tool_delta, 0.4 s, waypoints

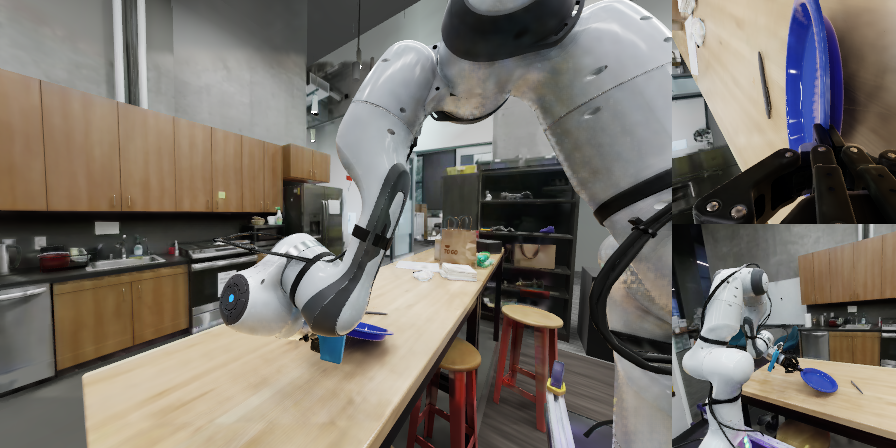R 9 295 569, 45 49 75, -22 87 -44, 5. Camera 393, 0 6 100, 100 -2 0

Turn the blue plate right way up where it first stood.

R481558515492500504495
